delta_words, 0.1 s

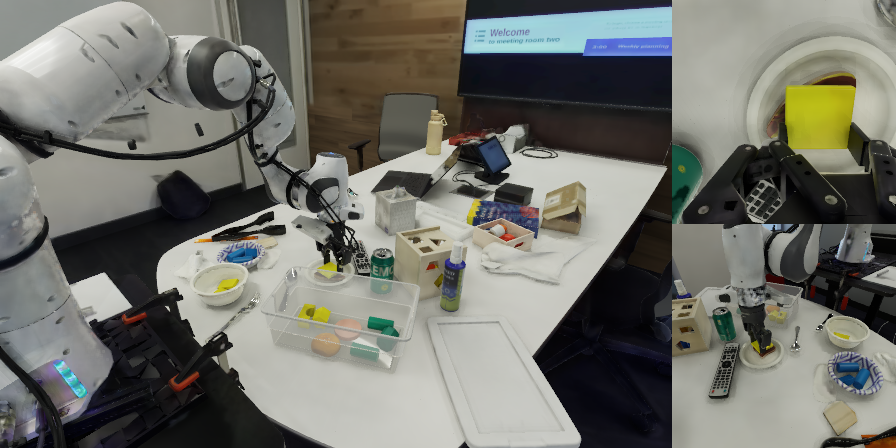R -21 598 927, -1 100 1, -67 -2 74, 55. Camera 631, -1 44 90, 100 2 0

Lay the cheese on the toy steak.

R down 3 away 2 tipaway 0 close 40
